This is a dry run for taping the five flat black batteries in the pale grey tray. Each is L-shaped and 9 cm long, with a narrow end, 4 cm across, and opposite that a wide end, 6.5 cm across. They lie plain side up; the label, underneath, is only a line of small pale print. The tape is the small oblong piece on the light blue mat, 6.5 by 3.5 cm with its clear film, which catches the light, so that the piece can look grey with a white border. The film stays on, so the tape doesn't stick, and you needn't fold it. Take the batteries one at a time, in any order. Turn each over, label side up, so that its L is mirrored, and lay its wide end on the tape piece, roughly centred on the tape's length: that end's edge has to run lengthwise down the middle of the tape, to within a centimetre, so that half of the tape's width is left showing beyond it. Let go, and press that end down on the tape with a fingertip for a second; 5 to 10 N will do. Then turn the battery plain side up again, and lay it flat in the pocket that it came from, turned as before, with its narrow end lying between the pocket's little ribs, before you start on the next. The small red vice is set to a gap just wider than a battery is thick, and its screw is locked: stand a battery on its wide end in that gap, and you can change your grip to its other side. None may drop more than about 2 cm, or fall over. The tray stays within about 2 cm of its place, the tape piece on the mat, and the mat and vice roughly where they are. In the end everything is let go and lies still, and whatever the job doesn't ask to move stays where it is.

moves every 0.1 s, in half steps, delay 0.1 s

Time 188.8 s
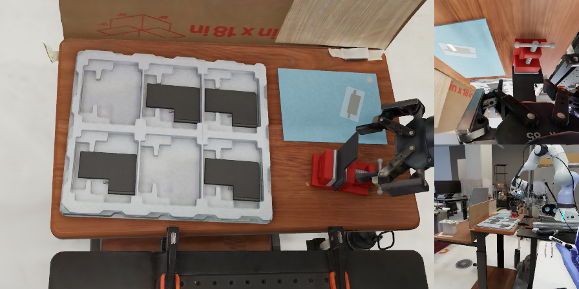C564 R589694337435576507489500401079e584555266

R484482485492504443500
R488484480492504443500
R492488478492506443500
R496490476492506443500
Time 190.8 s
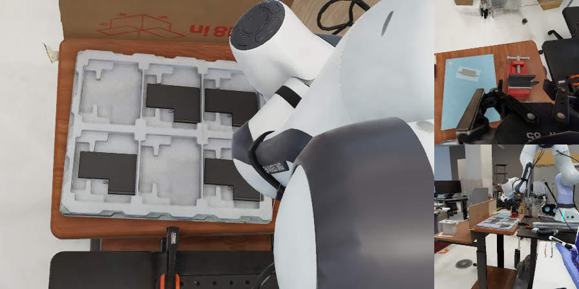C564 R585691334563577491489497401079e542548265

R510502510498504439500
R511502512498502448500
R510502513501502454500
R511498512504502470500
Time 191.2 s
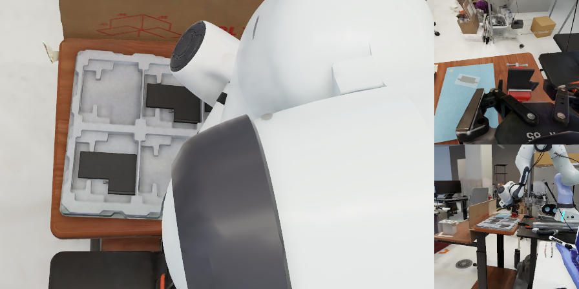C564 R585691334582557489489497401079e531556271

R512496510505504481500
R512492507504504488500
R512488504505504491500
R509488502505504494500
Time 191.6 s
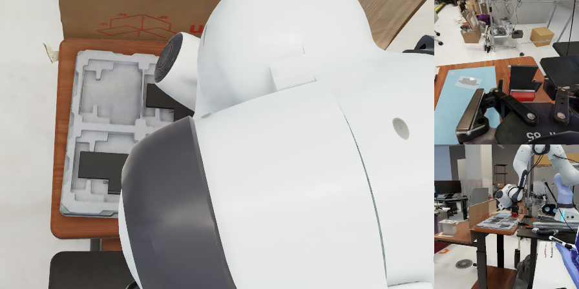C564 R586692335585552489489497401079e527560273

R507488501505502494500
R503492500504502495500
R500496500
hold
